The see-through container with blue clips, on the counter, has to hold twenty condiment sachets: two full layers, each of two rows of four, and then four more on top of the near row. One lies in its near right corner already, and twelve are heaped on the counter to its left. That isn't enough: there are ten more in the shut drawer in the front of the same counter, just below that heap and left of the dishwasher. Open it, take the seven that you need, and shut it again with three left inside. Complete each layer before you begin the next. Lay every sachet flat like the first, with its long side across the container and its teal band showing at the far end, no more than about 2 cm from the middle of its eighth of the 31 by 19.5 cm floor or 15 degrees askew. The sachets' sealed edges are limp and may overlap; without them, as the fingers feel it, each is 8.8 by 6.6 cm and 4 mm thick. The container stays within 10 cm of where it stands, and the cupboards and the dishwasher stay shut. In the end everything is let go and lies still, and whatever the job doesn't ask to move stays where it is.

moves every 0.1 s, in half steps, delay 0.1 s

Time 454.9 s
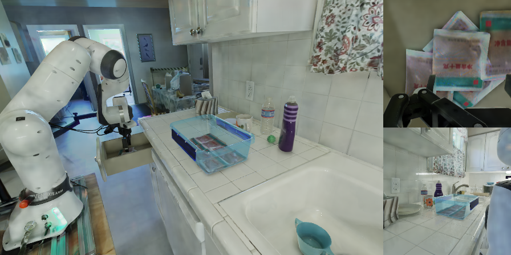C523 R387643518495600501485499599088e412500433

R534482493498496490500e479476495
R529486492497498492500e478478496
R520486491497498492500
R513488491497498492500
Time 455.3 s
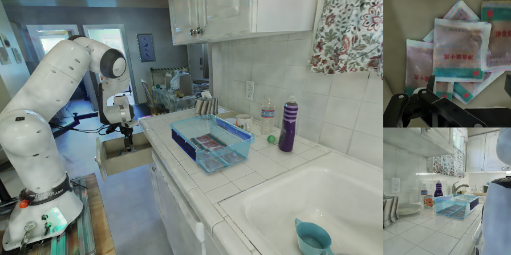C523 R390642518497600501484498599088e412499432

R509488492497498495500
R507488493497498495500
R507488493497500495500
R506488491
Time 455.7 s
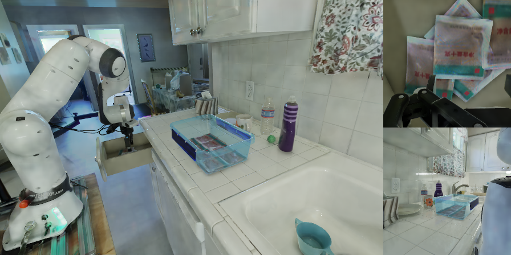C523 R391642518498600501484499599088e411498432

R502490492
R502494492
R499500491
R499504491
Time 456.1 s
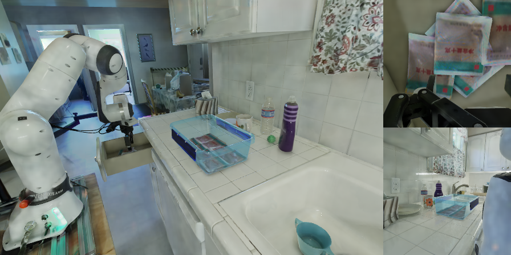C523 R392640518500600500484500599088e409497432

R498504494
R499504498
hold
hold
